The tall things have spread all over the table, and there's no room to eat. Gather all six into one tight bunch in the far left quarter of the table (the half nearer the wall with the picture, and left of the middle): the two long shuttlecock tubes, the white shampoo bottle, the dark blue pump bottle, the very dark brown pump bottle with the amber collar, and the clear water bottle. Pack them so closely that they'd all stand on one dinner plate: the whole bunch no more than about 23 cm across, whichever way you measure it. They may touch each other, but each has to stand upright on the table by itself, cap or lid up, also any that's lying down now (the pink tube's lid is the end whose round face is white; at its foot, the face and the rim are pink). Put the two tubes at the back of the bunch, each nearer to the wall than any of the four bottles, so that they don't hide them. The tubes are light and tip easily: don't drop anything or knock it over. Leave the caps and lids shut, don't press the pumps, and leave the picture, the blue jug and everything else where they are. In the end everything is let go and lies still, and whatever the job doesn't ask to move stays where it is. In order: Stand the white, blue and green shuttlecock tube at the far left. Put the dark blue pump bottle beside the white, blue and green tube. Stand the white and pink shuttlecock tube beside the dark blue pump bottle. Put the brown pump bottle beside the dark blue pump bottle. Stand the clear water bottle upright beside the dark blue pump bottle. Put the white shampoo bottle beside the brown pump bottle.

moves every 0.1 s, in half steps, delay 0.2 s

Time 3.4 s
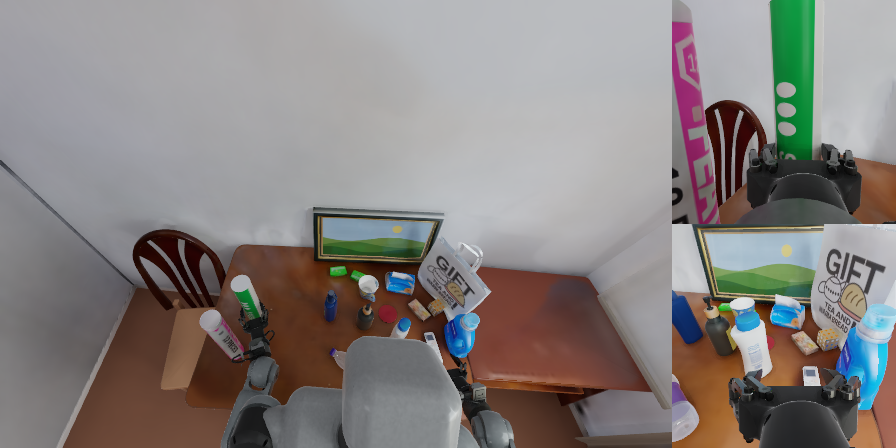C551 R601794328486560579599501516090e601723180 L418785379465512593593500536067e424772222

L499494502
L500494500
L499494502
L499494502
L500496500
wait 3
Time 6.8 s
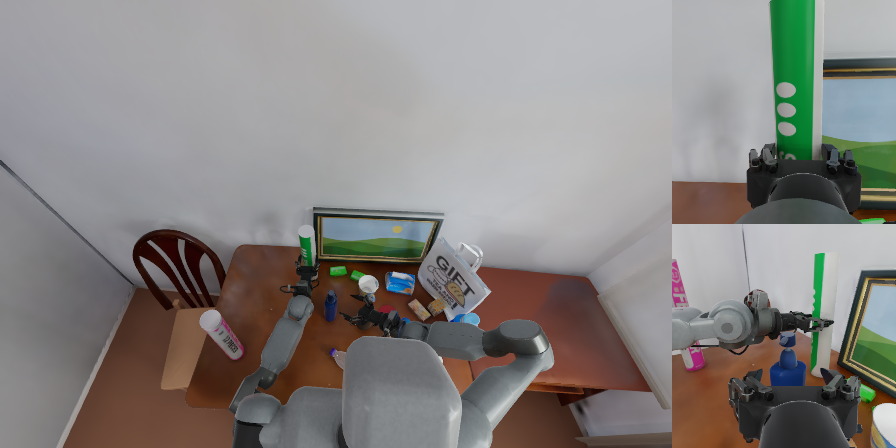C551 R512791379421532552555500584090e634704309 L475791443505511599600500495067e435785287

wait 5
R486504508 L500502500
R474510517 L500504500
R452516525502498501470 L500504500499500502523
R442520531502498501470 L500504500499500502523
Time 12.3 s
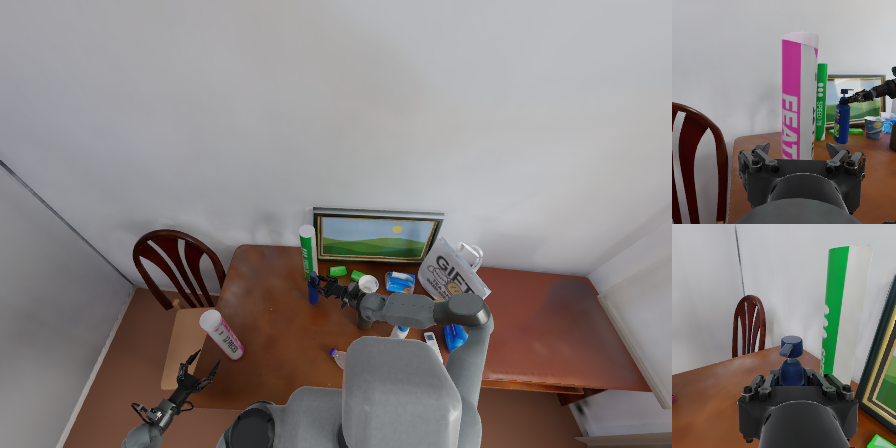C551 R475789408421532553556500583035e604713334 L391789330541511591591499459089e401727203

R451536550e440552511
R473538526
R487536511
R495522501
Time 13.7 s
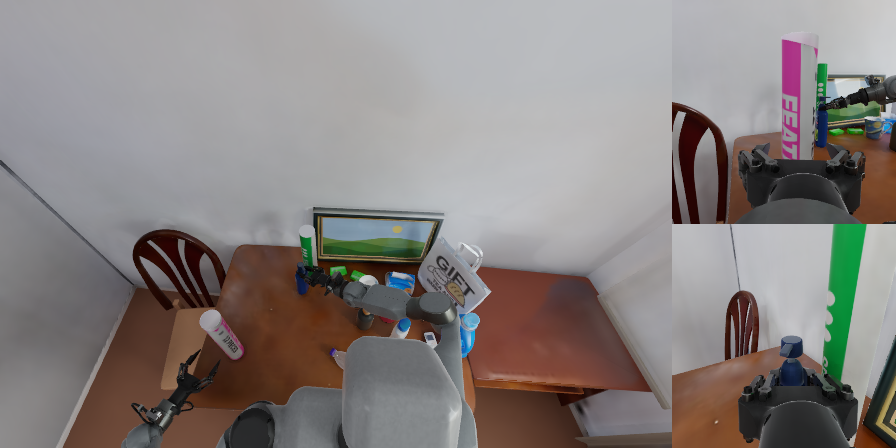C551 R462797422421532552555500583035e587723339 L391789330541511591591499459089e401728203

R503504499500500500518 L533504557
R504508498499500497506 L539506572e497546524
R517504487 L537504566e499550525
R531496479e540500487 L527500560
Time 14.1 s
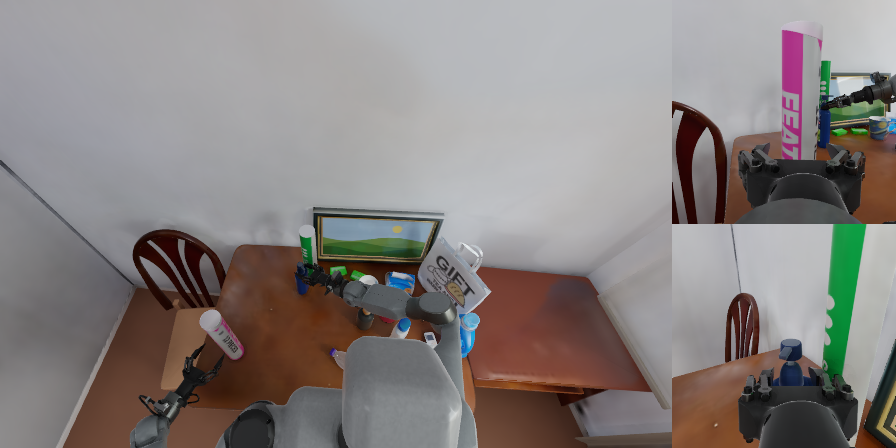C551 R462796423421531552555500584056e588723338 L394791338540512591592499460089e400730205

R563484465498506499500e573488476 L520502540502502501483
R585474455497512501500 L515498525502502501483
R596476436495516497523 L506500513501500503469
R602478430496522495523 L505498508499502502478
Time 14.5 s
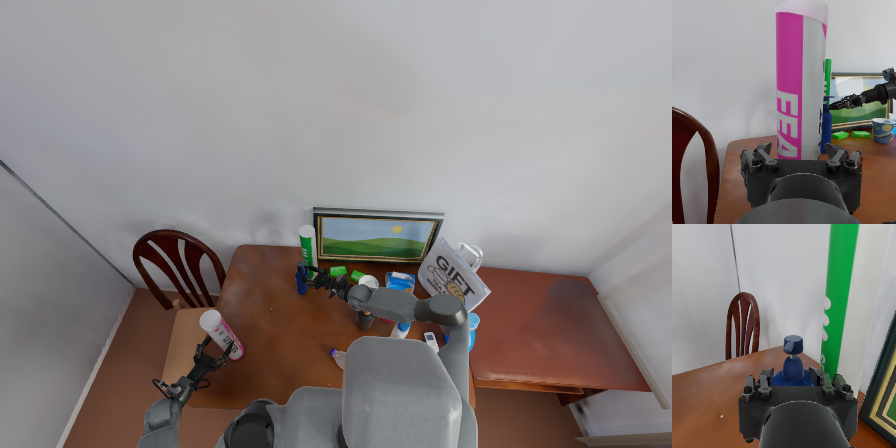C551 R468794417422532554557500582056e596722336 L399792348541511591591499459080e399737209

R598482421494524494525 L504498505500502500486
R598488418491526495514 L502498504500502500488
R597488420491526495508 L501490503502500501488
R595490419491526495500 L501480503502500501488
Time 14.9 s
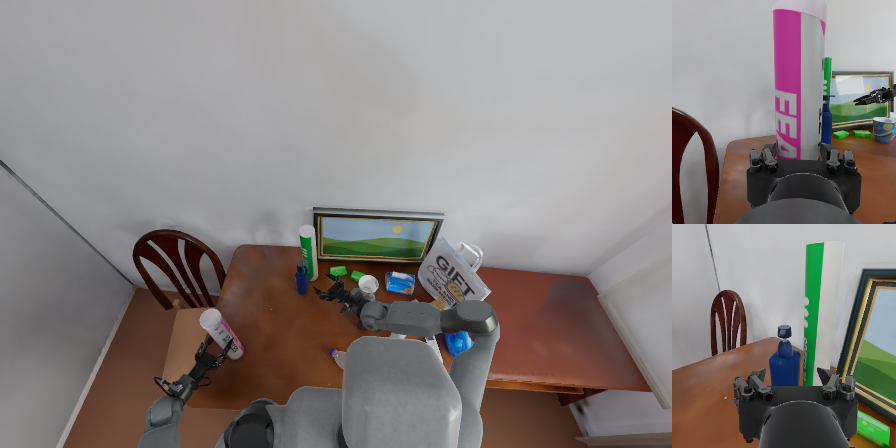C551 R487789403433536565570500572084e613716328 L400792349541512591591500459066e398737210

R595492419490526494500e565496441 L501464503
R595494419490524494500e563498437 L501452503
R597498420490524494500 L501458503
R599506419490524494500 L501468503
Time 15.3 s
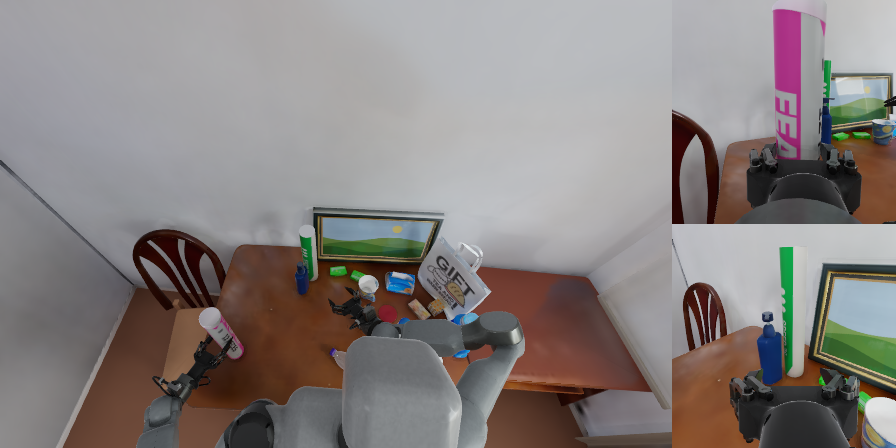C551 R506787388448543574582501557088e626713317 L400788349541512591591500459066e399735209

R593514425491520495500 L499484502
R590524430490520497500 L499492502
R592536439490518497500 L499496502
R590540447492514498500 L499496502
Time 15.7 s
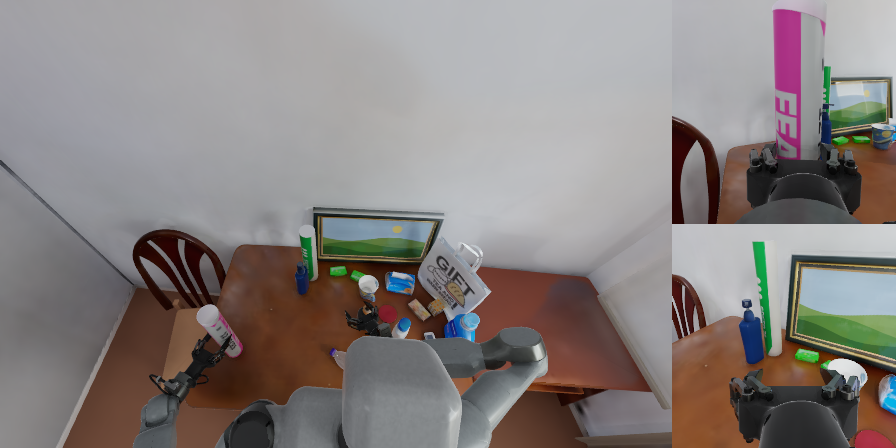C551 R525788374462549579590500544088e636712305 L400783349541512591591500459066e399733208

R577536464494510499500 L499496502
R558528477496506500500 L499496502
R532514489
R515508495
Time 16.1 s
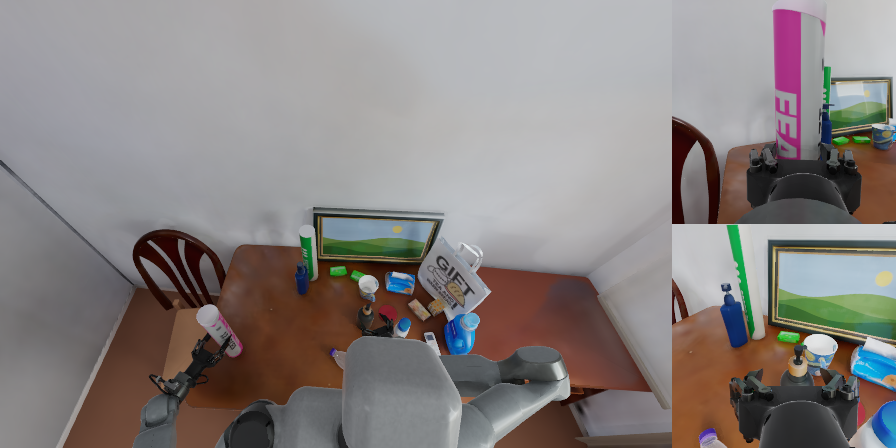C551 R539793365469552579593500537088e643712293 L400783349541512591591500459066e399733208

R502504497
R502504497
R502504497
R502504497
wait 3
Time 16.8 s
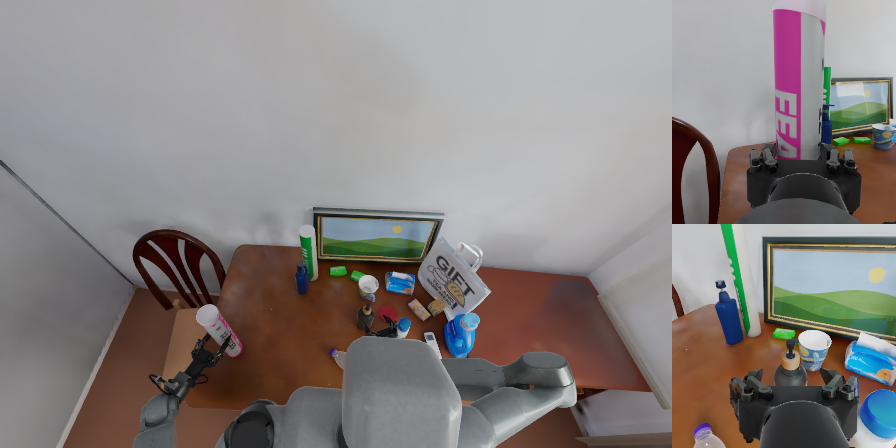C551 R542795364470553579594500535088e644712290 L400783349541512591591500459066e399733208

hold
L511500516
L520500533
L541500564
L553502587
L570498605501504498490
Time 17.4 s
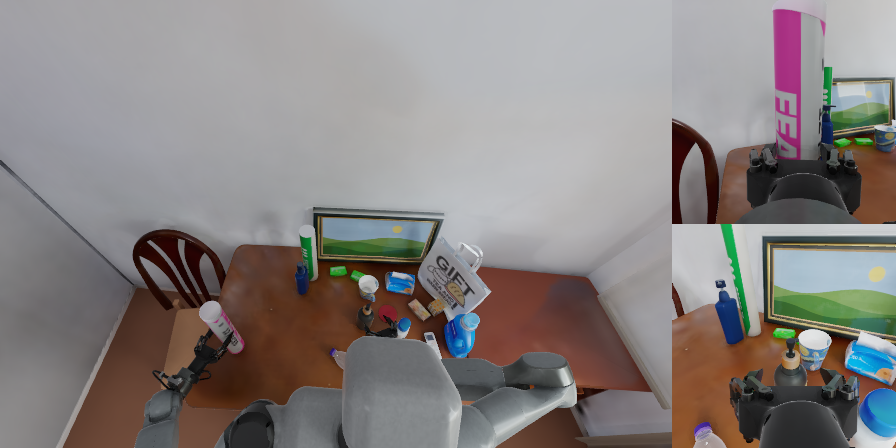C551 R542795364470553579594500535088e644712289 L402783354540512591592500460066e397735211

L573500611
L575500617500506500490
L574502614500506500490
L570502616500506500490
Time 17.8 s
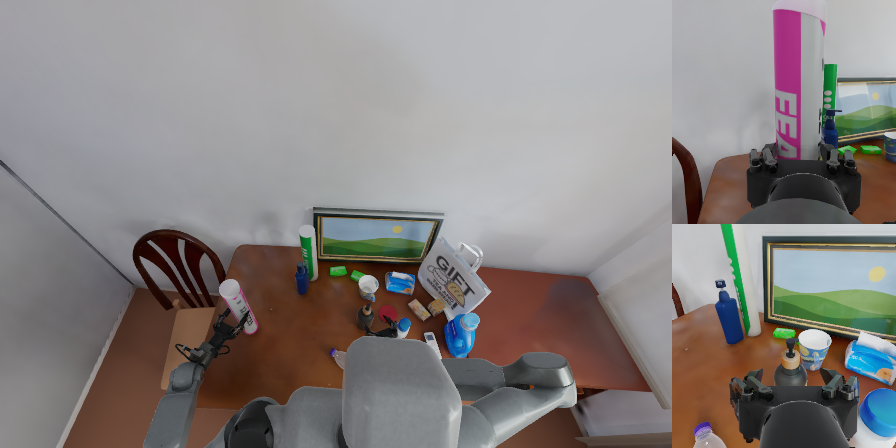C551 R542795364470553579594500535088e644712289 L415783376541511590591499459066e390741226

L570506614499506502490
L569504615501506503490
L569506615500508500490
L569508615500510500490
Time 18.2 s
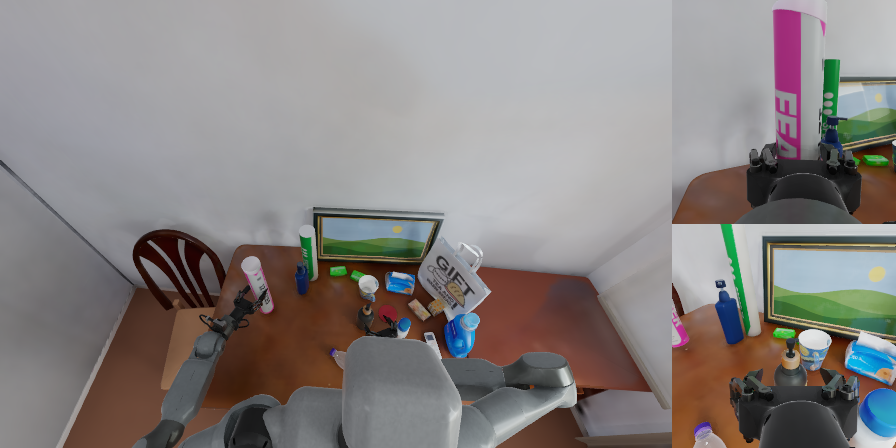C551 R542795364470553579594500535088e644712289 L429784400545512589589500455066e385749248

L569506615502512501490
L569508611500510500490
L564512608500508500490
L551520582
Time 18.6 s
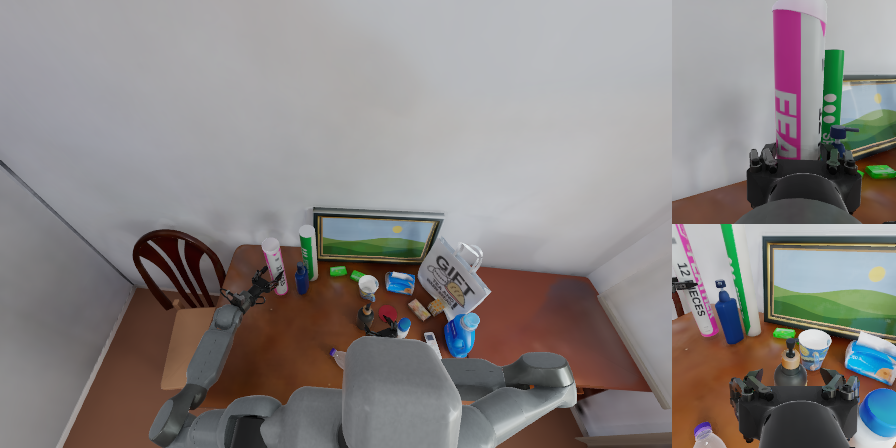C551 R542795364470553579594500535088e644712289 L444785422551512585586500448066e392760272

L536528561
L520534533
L511530513
L500520504
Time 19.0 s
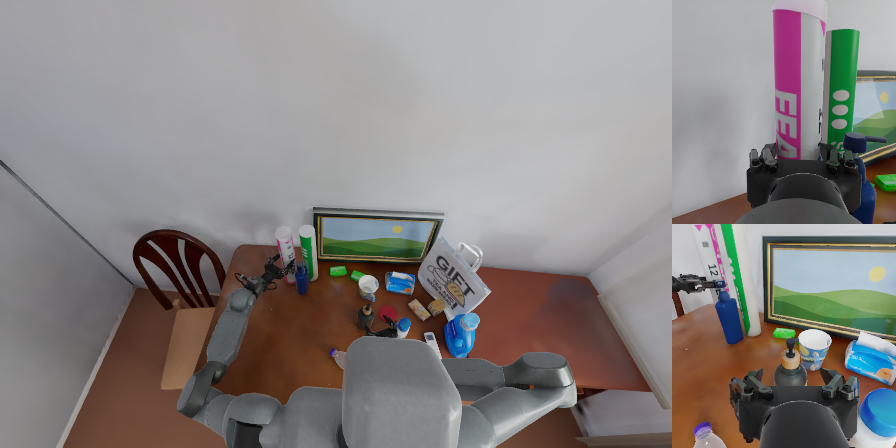C551 R542795364470553579594500535088e644712289 L454789437554511584584500446066e401767287

L502508501
hold
hold
hold
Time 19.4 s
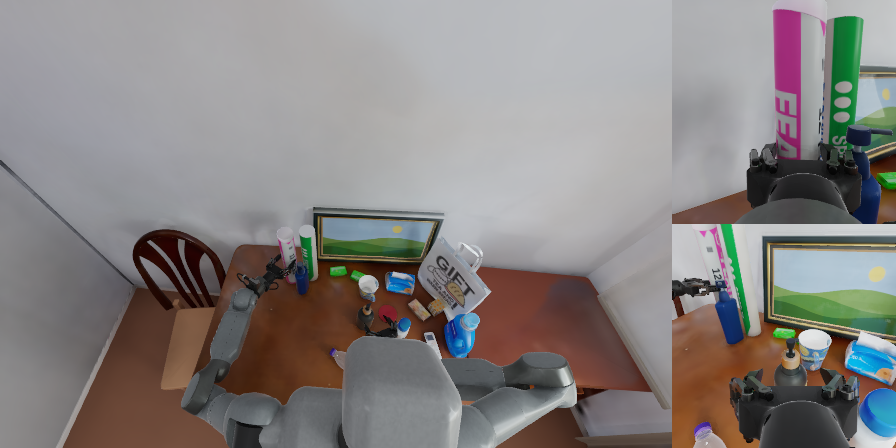C551 R542795364470553579594500535088e644712290 L454792439554511584584500446066e403768289

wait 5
R495508513 L500500500500502500524
R491516527 L500500500500502500524
R481526547501500498472 L499502502500500500519
R474532559501498498472 L498504499498500499505
R473530556502498501481 L490502485
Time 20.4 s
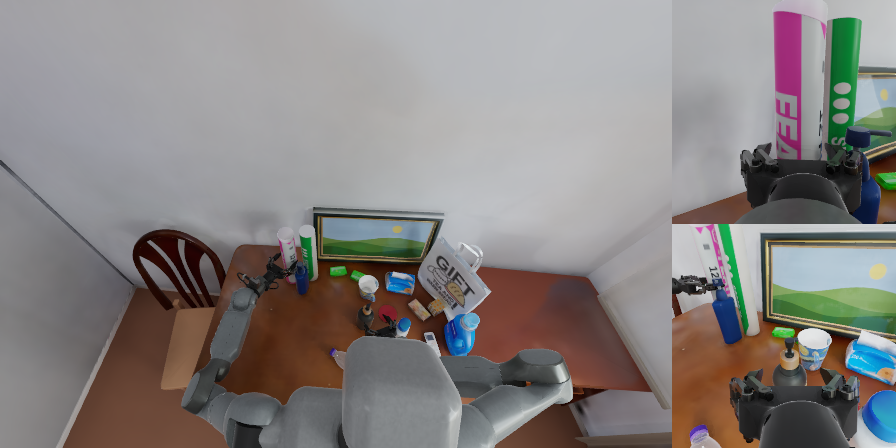C551 R542797367470553579594500535085e643713293 L455791439554511583584500445087e403767289

R477526549502498501495 L481498473
R483520532500500500479 L464494448
R487510522500500500479 L453488430
R491504511500500500466 L448488420
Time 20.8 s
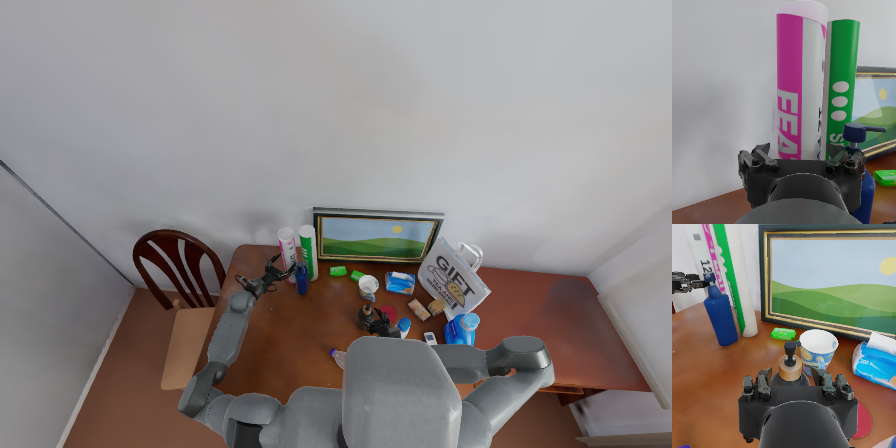C551 R538804377470553579594500535059e638715302 L452791435554511583584499446089e401766285

R496500507501500498476 L450486419
R495500504500500500486 L465490437
R496500502500500500486 L476494458
R498490503500498500486 L492494479
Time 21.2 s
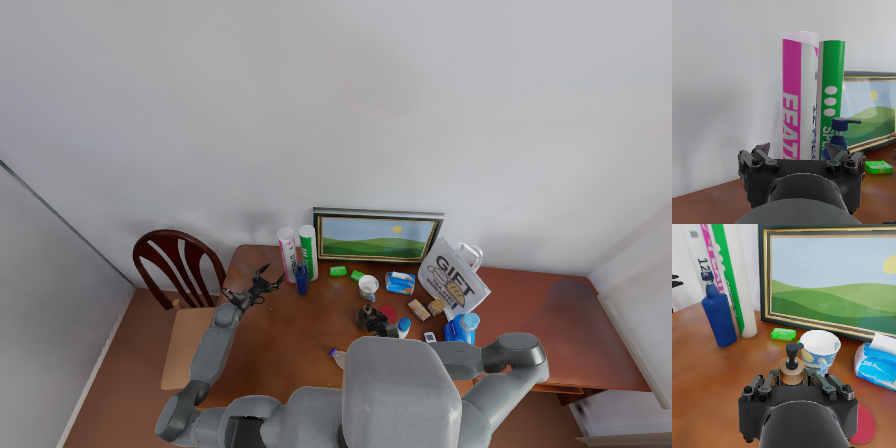C551 R537805379470553579594500535036e636716304 L442789420554511583584499446089e392761272

R498482503 L495498492
R499464502
R497446505
R497444510
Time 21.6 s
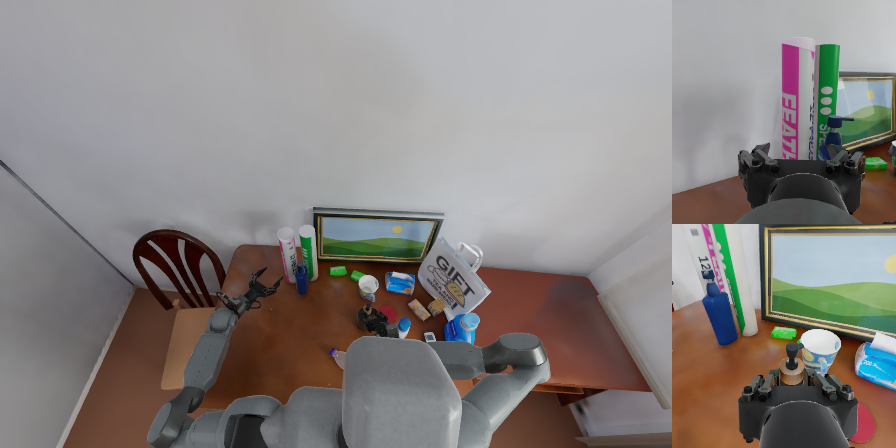C551 R537804378470555578593500536036e637715304 L440789416554512583584499445089e390759267

R497454512506502501490
R499472509
R498482508
R498486508
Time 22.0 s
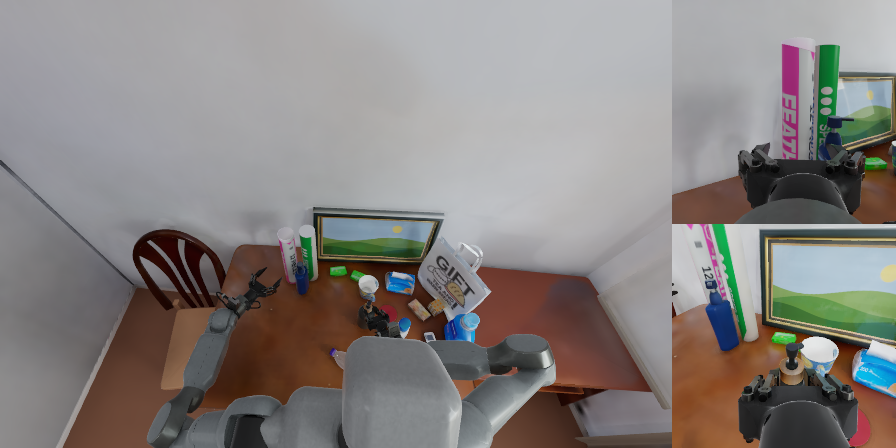C551 R537798378470554579594500535036e638713302 L440788416554511583584499445089e390759267

R498486508
R498486508
R498486508
R499490506
R500494504
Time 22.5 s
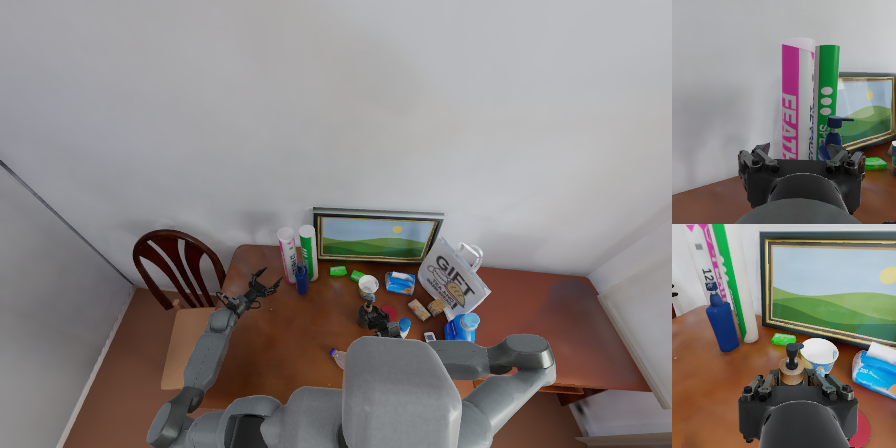C551 R537797379470554579594500535036e638713302 L440788416554511583584500445089e390759267

R499496502
hold
hold
hold
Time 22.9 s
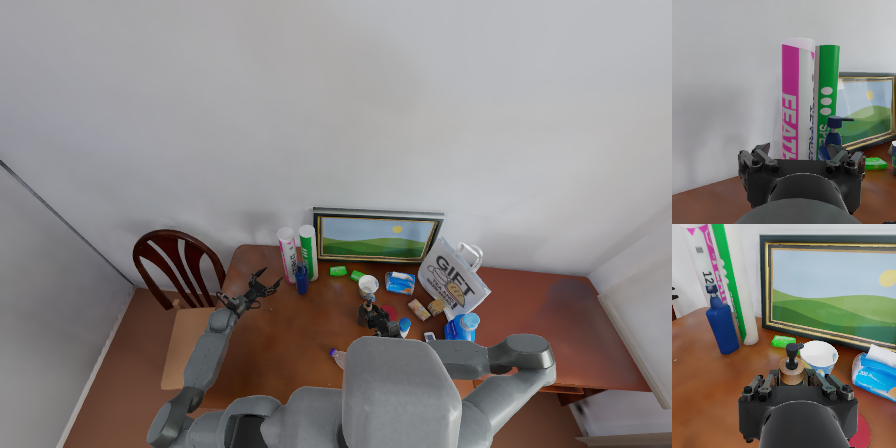C551 R537796379470553579594500535036e638712302 L440788416554511583584500445089e390759267

R483500513500498500490
R467502524500496500490
R432502548500492500490
R404504564500490500490
R379502577502488501490
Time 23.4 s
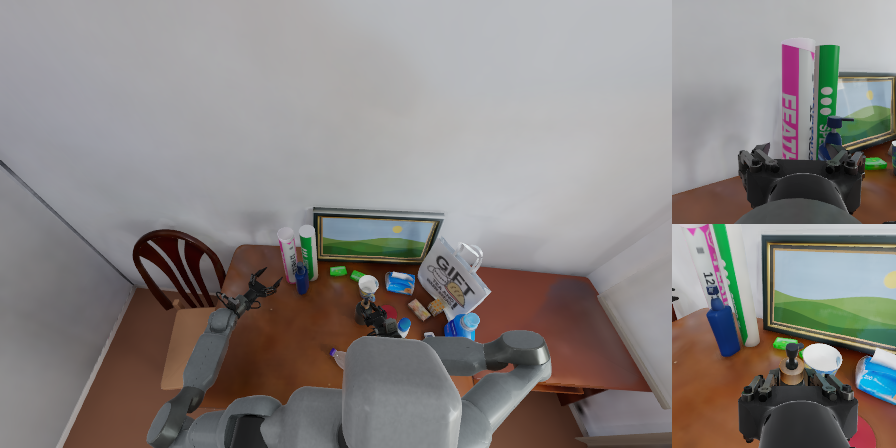C551 R533796383469553579593500536036e634713307 L440788416554511583584500445089e390759267

R370506578502486501490
R369508583500490500490
R372508586500492500490
R375508588502494501490
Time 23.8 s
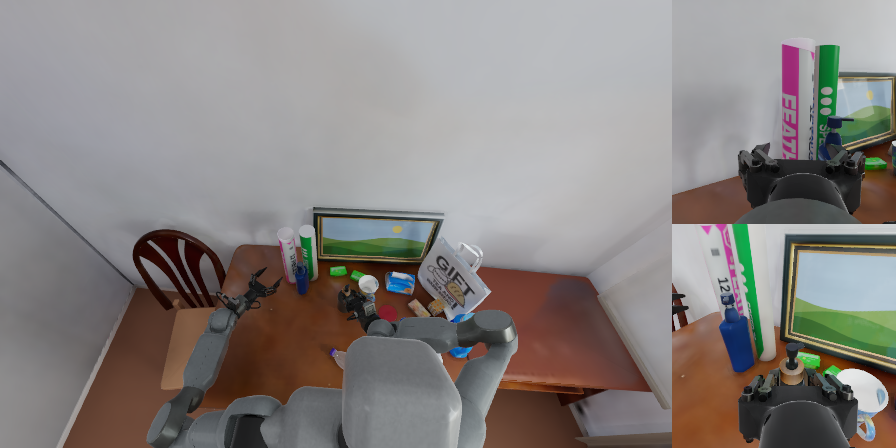C551 R512797398464553577591500542035e619716323 L440788416554511583584500445089e390759267

R385512592
R408520573
R427524556
R457532530e455534508
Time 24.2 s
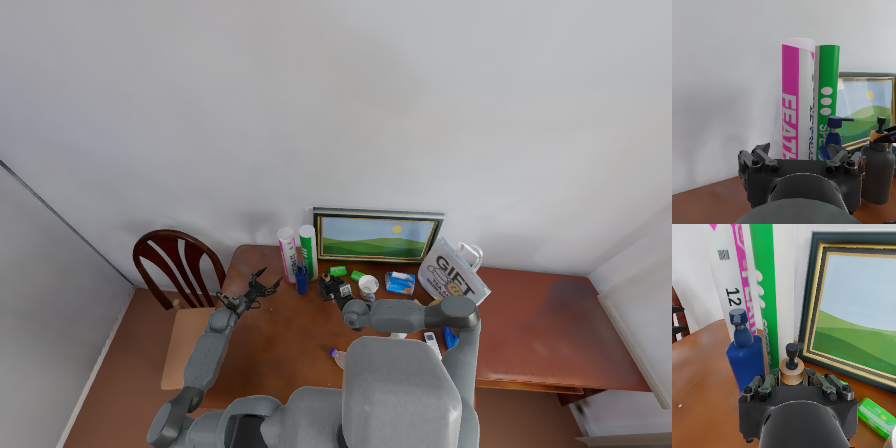C551 R491799417462553576589500545035e600720335 L440788416554511583584500445089e390759267

R477534514e477534500
R492524502
R495512497
R494504499
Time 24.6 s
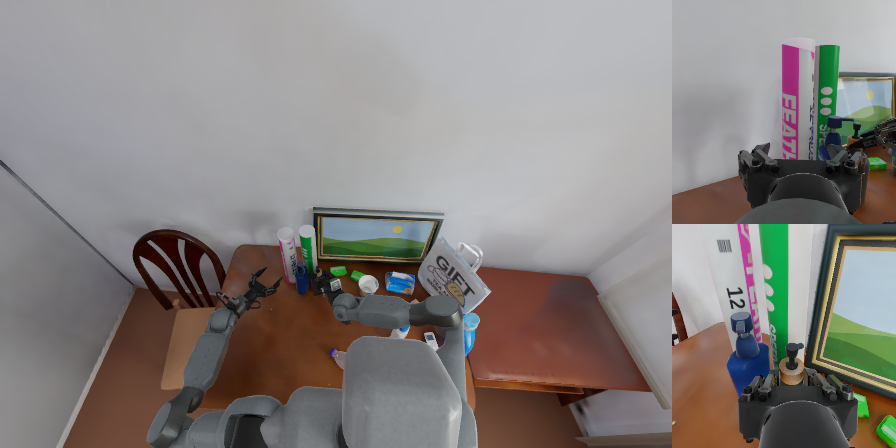C551 R483803423462552576589499545035e591725337 L440788416554511583584500445089e390759267

R494504499
R497504498
R497504498
R497502498
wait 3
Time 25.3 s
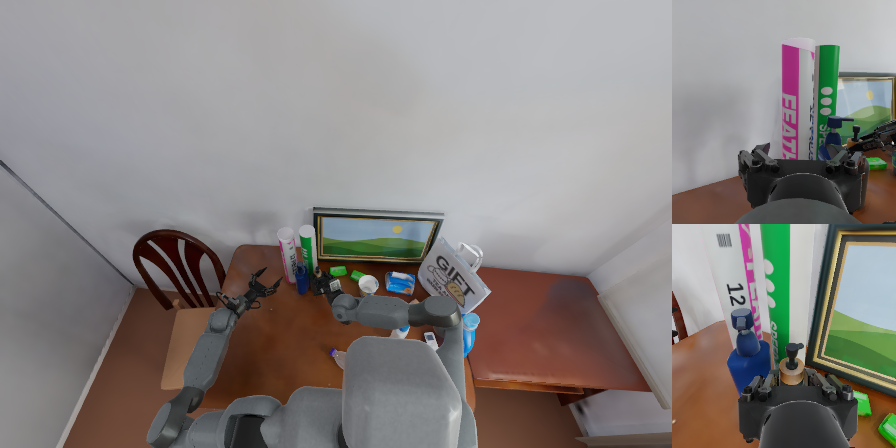C551 R483804423462553576589500545035e590726337 L440788416554511583584499445089e390759267

hold
R500500500500500500524 L507500488494500499500
R500500500500500500524 L513502475489498496500
R500502500498500499519 L527500451478498489500
R504506498498500499506 L538504432470498484500
R510494483 L546500418465498484500
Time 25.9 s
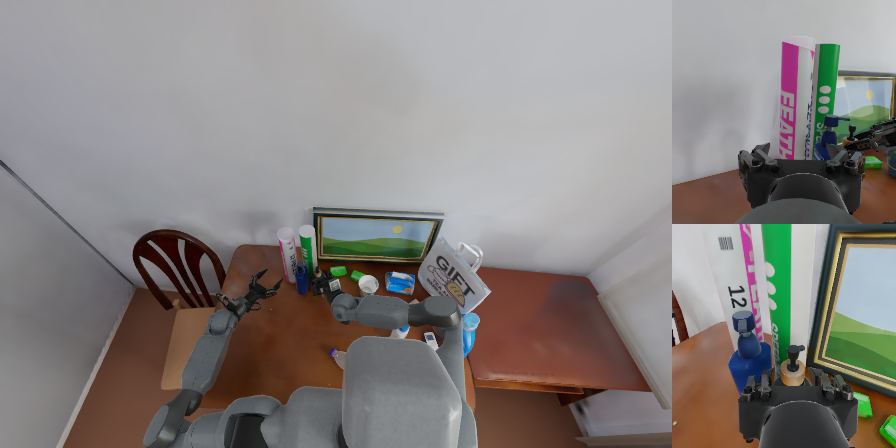C551 R482804423462552576589500545055e590726337 L441789412554516583584493447089e389757264

R519482467 L550502409462498482500
R545468441500496500505e570484477 L553500408462498482500
R568460422500494500505e596476464 L552502410462498482500
R601472416498494499527 L552500410462498482500
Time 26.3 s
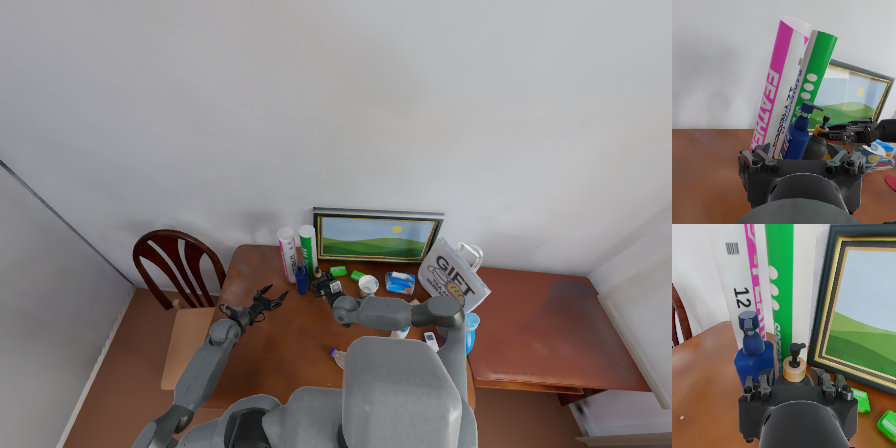C551 R484801418461552576589500546059e595724335 L449791396554531578583468455089e385751254

R619482417499490497525 L551502411461498484500
R635496422499490497519 L553504415459500483500e483462481
R642500426498492499507 L554506421459500483500e474454496
R644504430498494499500 L558518434457502486500
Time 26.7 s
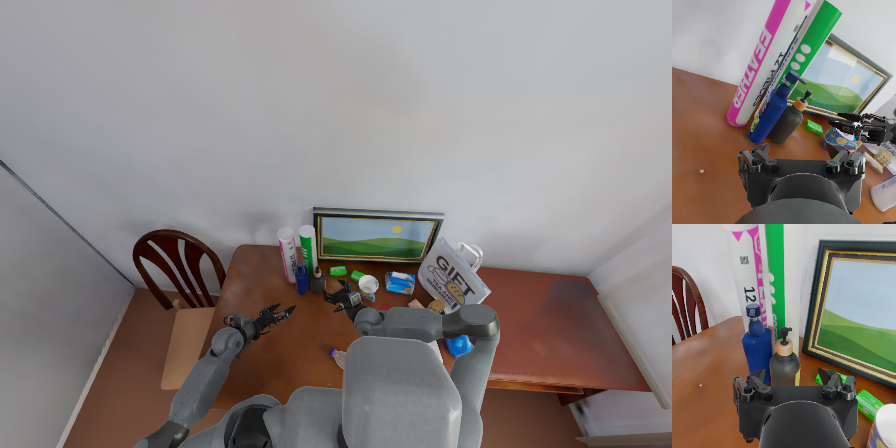C551 R500795401455552572585500553084e616718324 L458793377558545568578445470089e385747246

R647504434499494497500 L567522447453504486500
R647504437499494497500 L569526462452502490500e473474580
R647504437498494499500 L571528470454498496500e473474596
R648506435497494498500 L568536464452494502500
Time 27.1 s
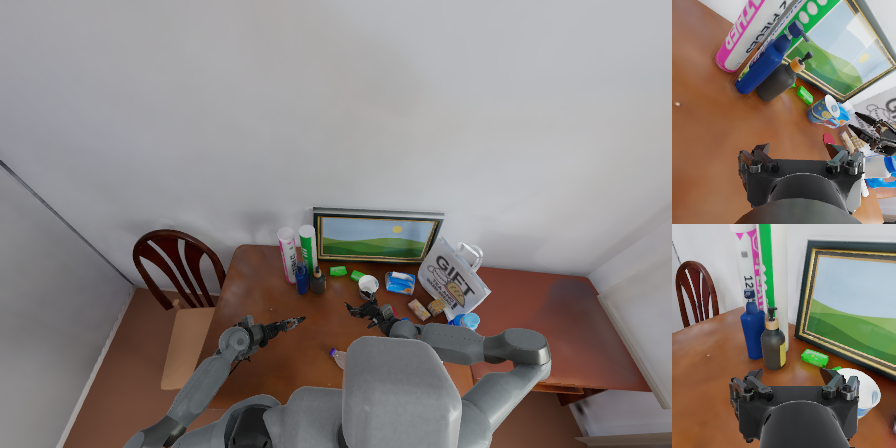C551 R525794386448552568579499561088e638711301 L471797365564559550571429492089e381743250

R650506436497494498500 L571532459454490503500
R640506437498496499500 L574526458457486502500e524546561
R636510439499498497500 L575524456457486502500e531550561
R622516433498496499500 L571526451456486504500
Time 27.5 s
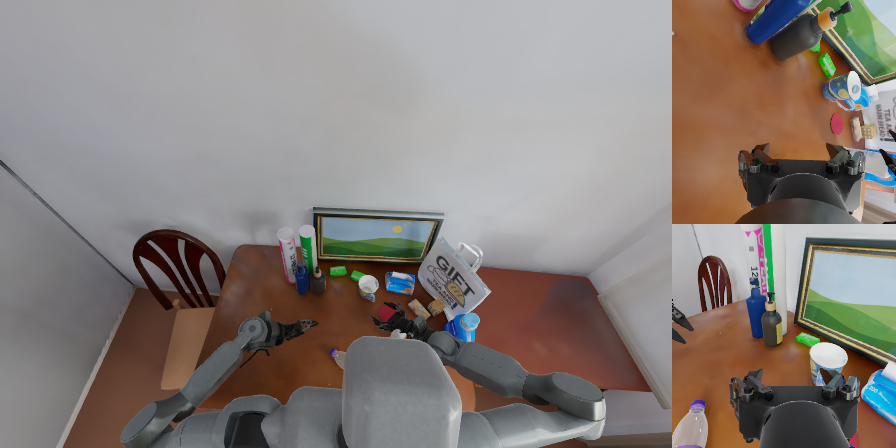C551 R550794372442552562572499569088e650706270 L483805357560574531570433523089e381746266

R615522429499496502500 L573526452456484504500
R604534427497498501500 L570526453459484503500
R597544423496498500500 L568528452457484502500
R574538442 L567530449456484504500
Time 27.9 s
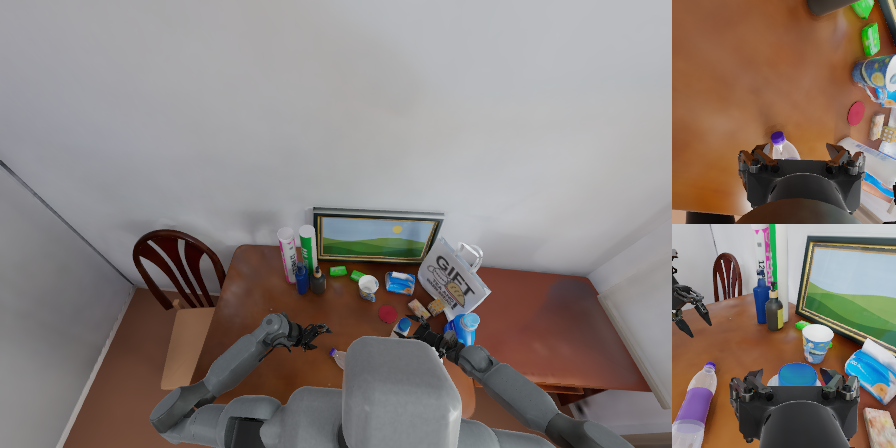C551 R571797358437552558567499574088e650705245 L497811347555583512567448553089e391758276

R559534463 L567530449456484504500
R528520480 L567530449461486502500
R513512489 L564534452467486501500
R503504495 L550530460479492499500
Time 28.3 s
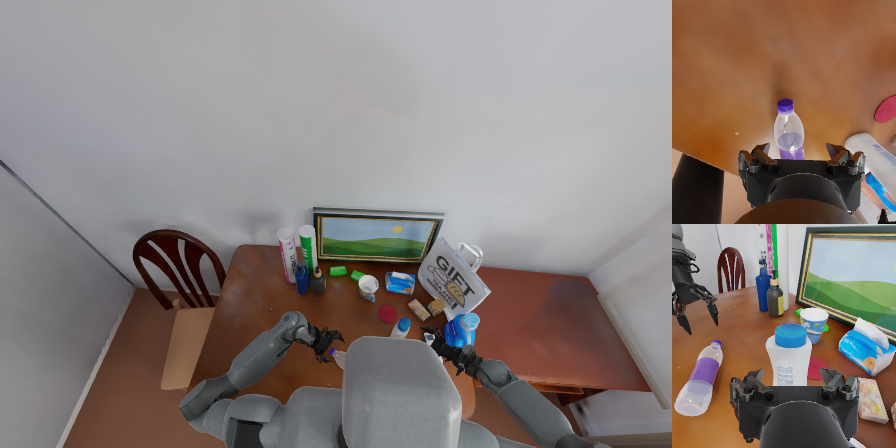C551 R583802349437552557567500575088e649705235 L510818336552585492560470574089e403769282

R503504495 L537524469491498499500
R503504495 L519514483e506502506
R503504495 L510504492e497496510
R502504497
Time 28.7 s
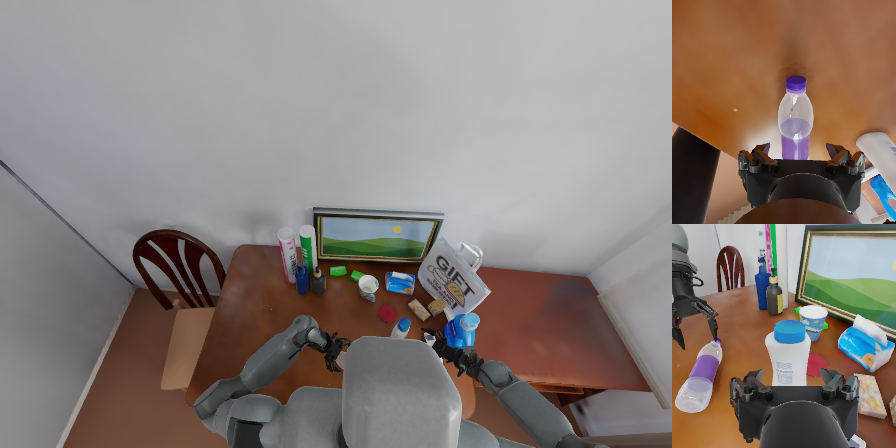C551 R584803348437553557567500574088e648705235 L519823329553583484556480581089e410775283

hold
hold
hold
hold
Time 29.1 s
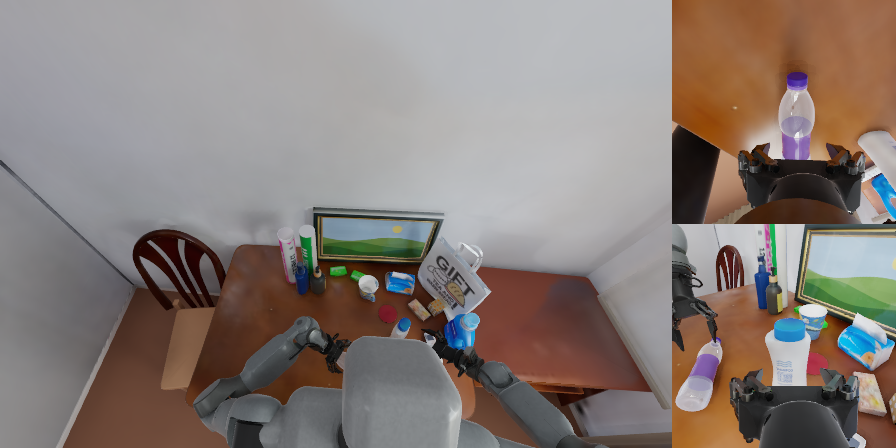C551 R584803348437553557567500574088e648705235 L520823328553583484556480581089e410774284

L508512498
L515524495
L528540489500502500492
L534552486499502502492
L533550484497500501494
L529544487
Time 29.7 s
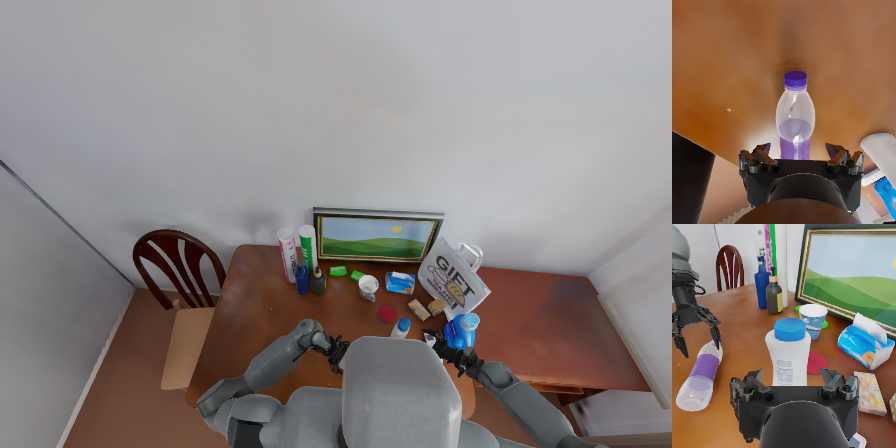C551 R584803348437553557567500574088e648705235 L524829328553583484556480580085e412776283

L518530490500500500480
L511518493500500500480
L507510497500500500466
L507506497500502500477
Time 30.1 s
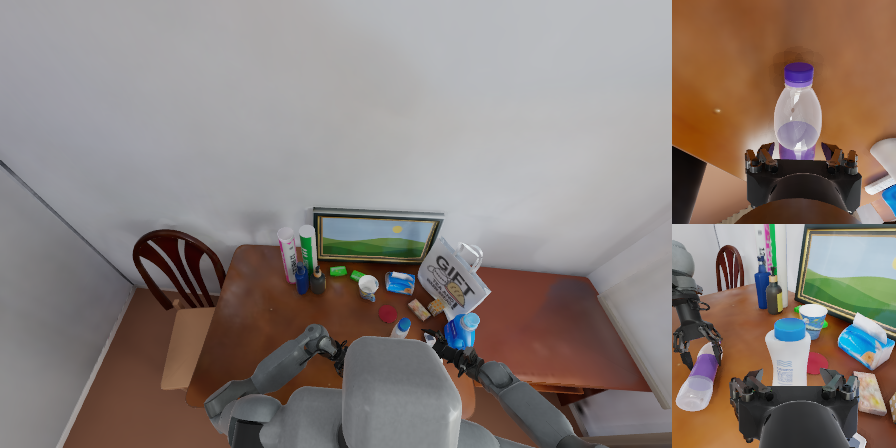C551 R584803348437553557567500574088e648705235 L528836326553583484556481581070e416778283

L504502498500502500485
L502502497500500500485
L501492498500500500485
L501484498
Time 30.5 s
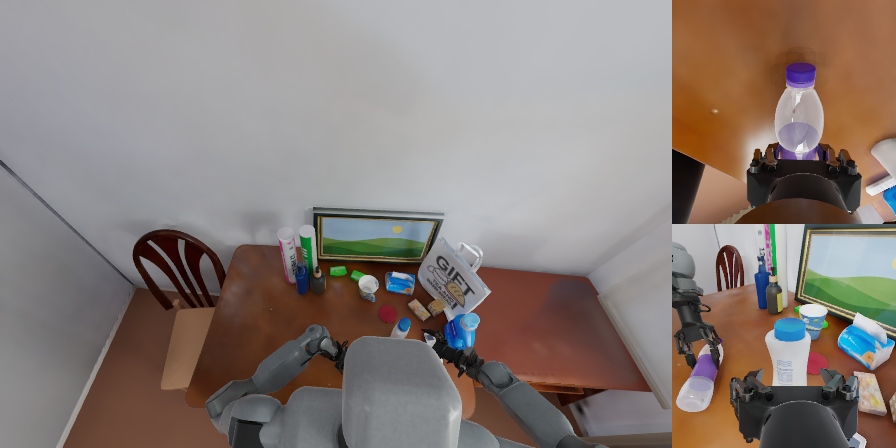C551 R584803348437553557567500574088e648705235 L529837326553583484556480581057e417779283

L501462498
L501442503
L504446505
L504460505
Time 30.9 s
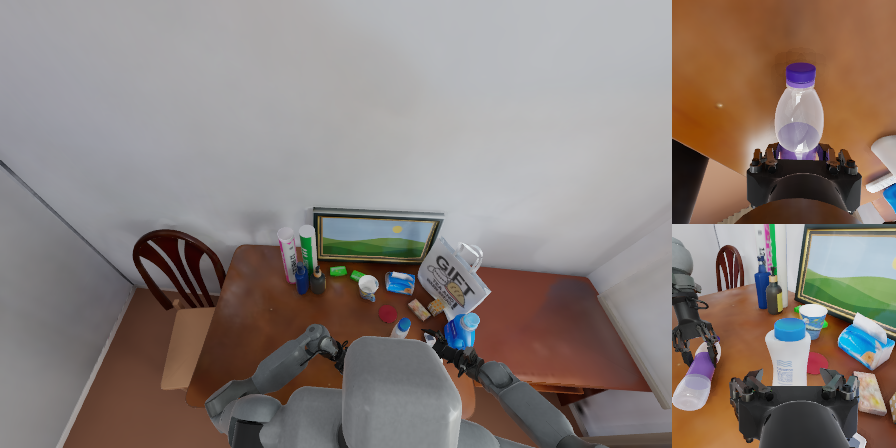C551 R584803348437553557567500574088e648705235 L529833325552584483556482581057e416778283

L502480501e491490515
L501490503e491492511
L500496500
L503496499
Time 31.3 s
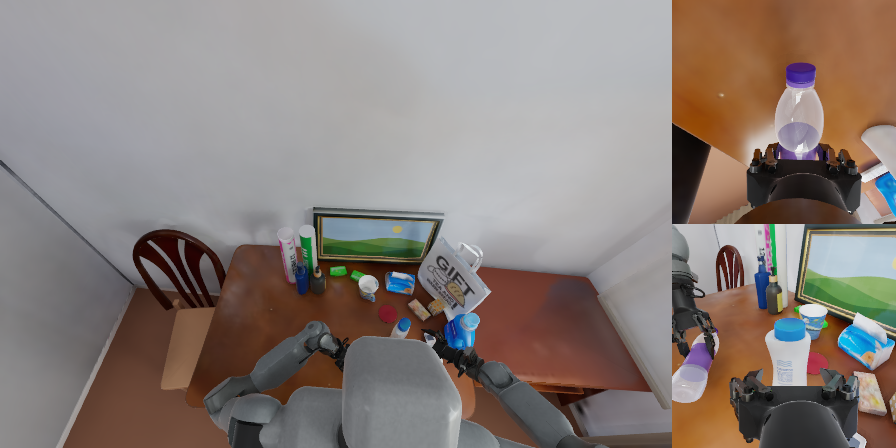C551 R584803348437553557567500574088e648705235 L529827325552584483556481581057e415777286

L503496499
L503496499
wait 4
L489496510504502500490
L478494522510504503490
L454490545520510510490
L442484558528514512490
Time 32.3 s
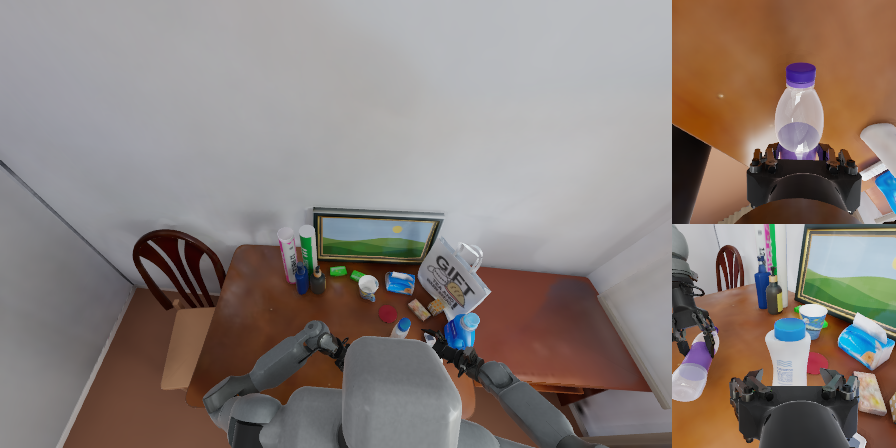C551 R584803347437553557567500574088e648705235 L528826326552584484557479580057e414776287

L433480569534514513490
L427480571536516514490e447446534
L425478574535518516490e445440534
L424480576536518517490
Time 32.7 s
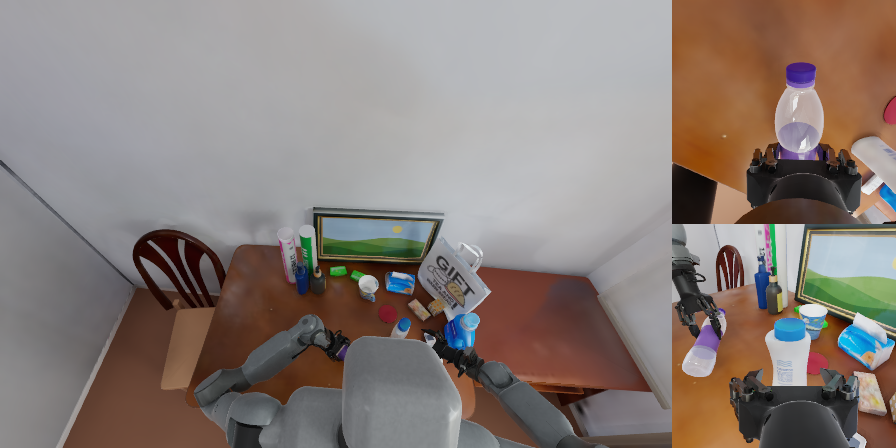C551 R584803347437553557567500574088e648705235 L516823339544590498566469568057e407770291

L428480574536516514490
L427480571536516514490
L426480573536518514490
L426480573535518516490e456448495
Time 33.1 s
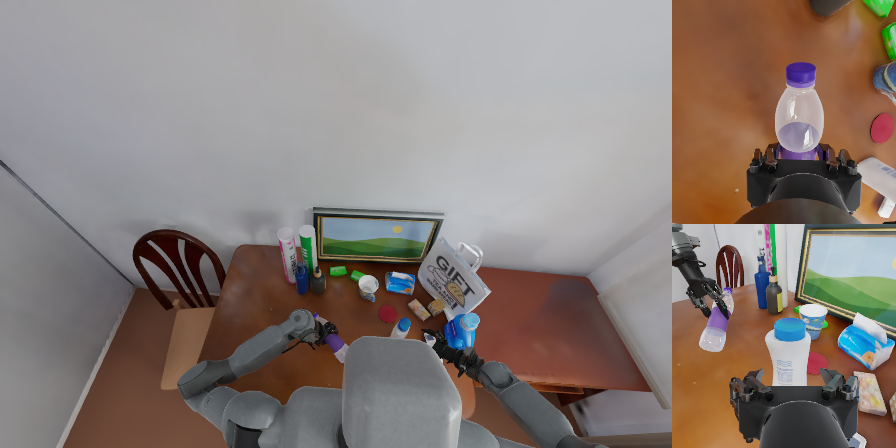C551 R584803347437553557567500574088e648705235 L501819354534592517578462550057e398760295

L425482572536516517490e460452490
L427480571536518517490
L428484566535518516490
L427486568535518516490
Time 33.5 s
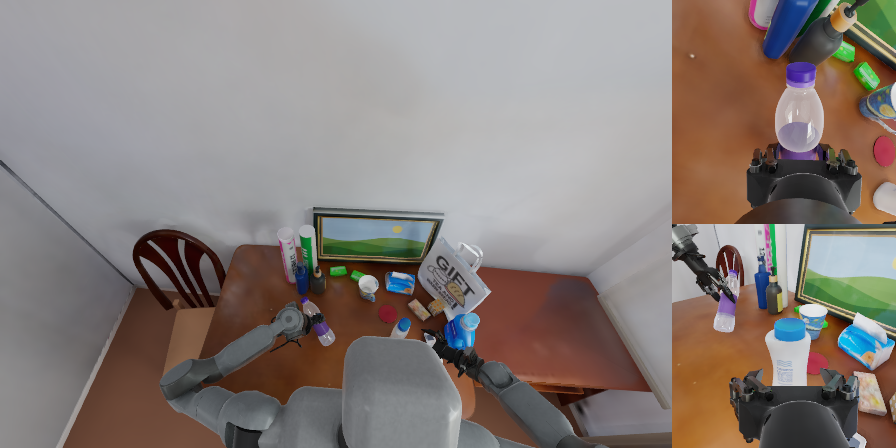C551 R584803347437553557567500574088e648705235 L486814370527588538588461528057e389750293

L424490564534518518490
L424494564535518519490
L427496564534520520490
L428498562534520520490e482478475
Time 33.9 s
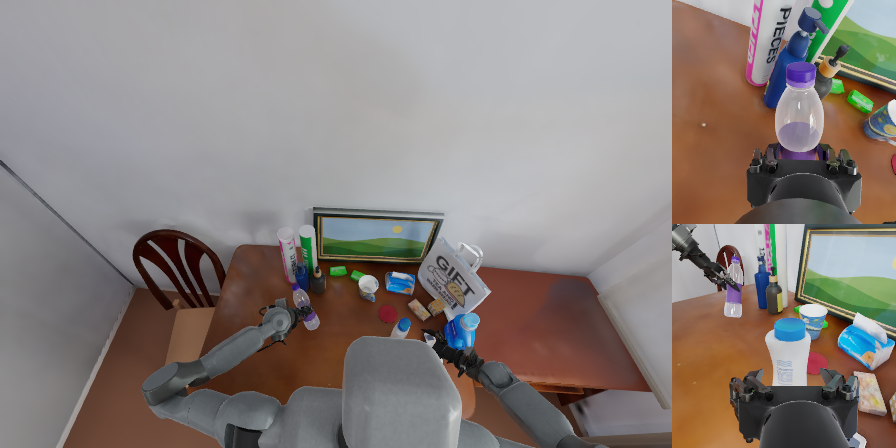C551 R584803347437553557567500574088e648705235 L472810385524578557594467504057e383742288

L428500566534520520490e487484478
L430504567534518520490
L436508576533516519490
L442518577528516519490
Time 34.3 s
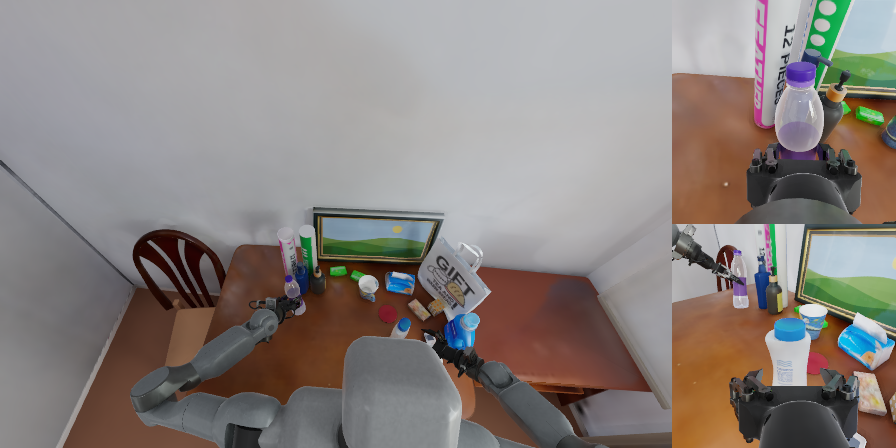C551 R584803347437553557567500574088e648705235 L460808399525564573597483481057e379737285

L460526571521512512490
L475534562512506507490
L488534535505502503490
L490530517
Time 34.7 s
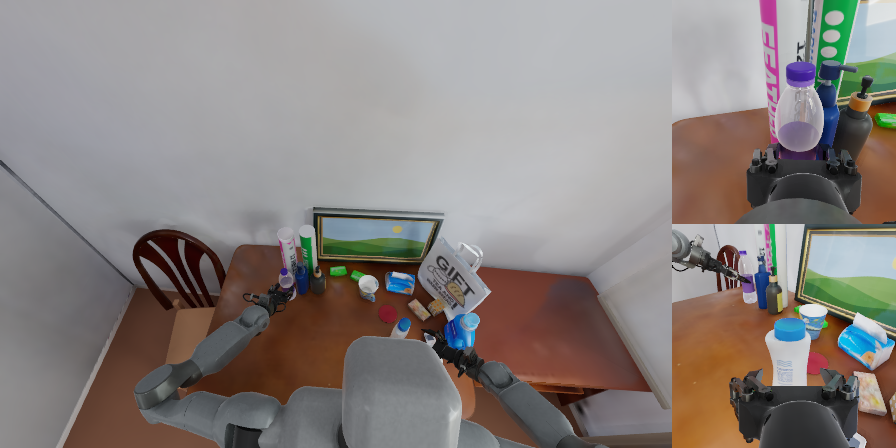C551 R584803347437553557567500574088e648705235 L452811413528552581595498469057e381739286

L491516507
L496506502
hold
hold
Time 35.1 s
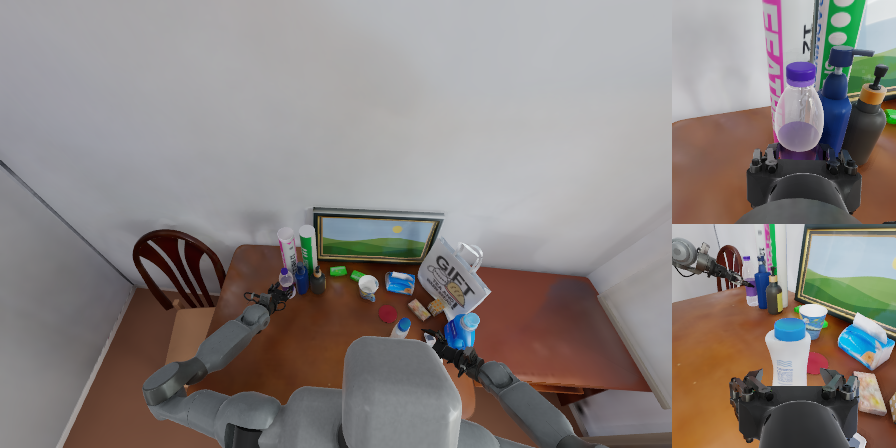C551 R584803347437553557567500574088e648705235 L451816417528551581595499468057e383743288

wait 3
R488510512 L497502501
R476518521 L497504501
R457532530 L500504500500500500523
R447540538 L501504498500500500523
R445540534 L501504498499500502518
